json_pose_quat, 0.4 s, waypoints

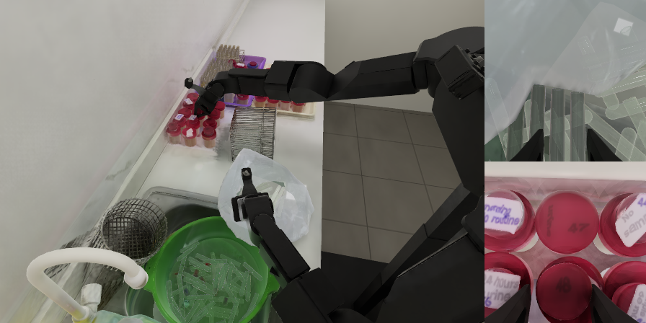R 692 -406 71, 58 1 -81, 1 -100 0, 44. L 425 -34 38, 24 -57 -78, -92 -39 0, 31. Camera 338 452 749, 14 -67 -73, -98 -20 0
{"right": {"position": [0.692, -0.406, 0.071], "rotation": [0.003, -0.952, -0.004, -0.305], "gripper": 0.044}, "left": {"position": [0.425, -0.034, 0.038], "rotation": [0.182, 0.787, -0.521, 0.274], "gripper": 0.031}}

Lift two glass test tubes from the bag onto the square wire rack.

{"right": {"position": [0.690, -0.407, 0.069], "rotation": [0.002, -0.953, -0.008, -0.302], "gripper": 0.043}, "left": {"position": [0.421, -0.035, 0.034], "rotation": [0.182, 0.788, -0.523, 0.271]}}
